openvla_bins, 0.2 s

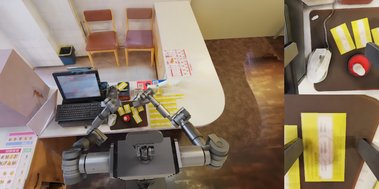R -17 104 1529, -8 28 96, 93 -32 17, 63. L -242 101 1383, -1 19 98, 100 -6 2, 80. Camera 1390, -2 -51 -86

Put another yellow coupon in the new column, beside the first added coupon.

128 127 128 127 128 129 197 128 128 128 128 128 128 255
